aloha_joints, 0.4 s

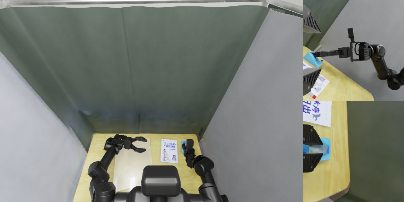R joints 9 -23 -2 -132 -56 61 -41, 466 -261 57, 74 -4 -67, -6 -100 0, 17. L joints -38 33 -44 -54 34 -71 -79, 406 80 177, -11 -99 -6, -60 11 -79, 70. Camera -64 20 1174, 69 2 -72, 1 -100 -1
[-0.668, 0.570, -0.764, -0.944, 0.600, -1.238, -1.374, 0.65, 0.159, -0.409, -0.035, -2.309, -0.974, 1.073, -0.717, 0.15]

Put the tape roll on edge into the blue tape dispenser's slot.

[-0.668, 0.570, -0.764, -0.944, 0.600, -1.238, -1.374, 0.65, 0.167, -0.417, -0.025, -2.297, -0.962, 1.057, -0.704, 0.02]
